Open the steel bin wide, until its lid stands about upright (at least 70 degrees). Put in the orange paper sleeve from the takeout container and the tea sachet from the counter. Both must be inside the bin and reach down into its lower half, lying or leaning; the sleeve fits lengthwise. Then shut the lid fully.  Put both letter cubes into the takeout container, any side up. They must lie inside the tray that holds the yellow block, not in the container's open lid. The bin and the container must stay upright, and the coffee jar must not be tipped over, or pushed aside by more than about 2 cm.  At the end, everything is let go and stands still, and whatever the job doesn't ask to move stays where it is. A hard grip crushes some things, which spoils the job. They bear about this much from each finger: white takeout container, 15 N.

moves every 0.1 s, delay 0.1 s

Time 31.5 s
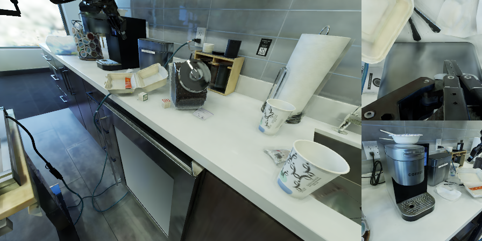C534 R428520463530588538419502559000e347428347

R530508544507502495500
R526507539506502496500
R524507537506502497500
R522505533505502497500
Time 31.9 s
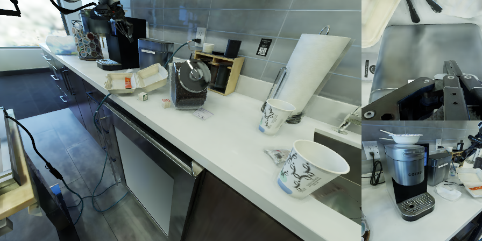C534 R434523473534584542420502560000e353431354

R521503530505502497500
R519502526504501497500
R517501522504501498500
R516501518503501498500
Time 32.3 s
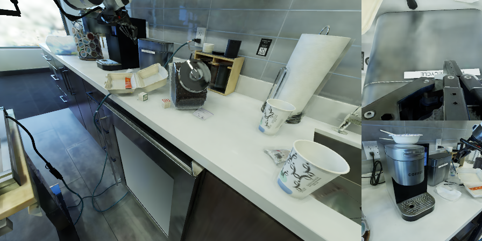C534 R438525480535582545421500561000e358433360

R515500516503501498500
R514499514503501498500
R513499514503501498500
R513499514502501498500
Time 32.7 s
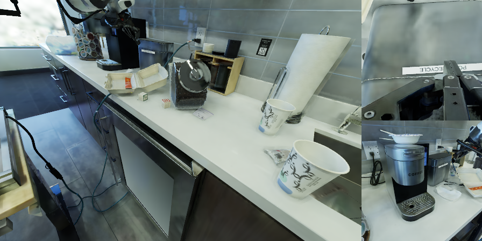C534 R440526483536581547421500561000e360435362

R511499512502501498500
R510498510
R508498508
R506497506
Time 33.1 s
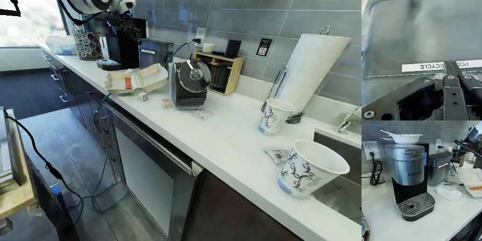C534 R442527485537580548421499562000e362436364

R506497505
R506497505
R505498504
R503499503
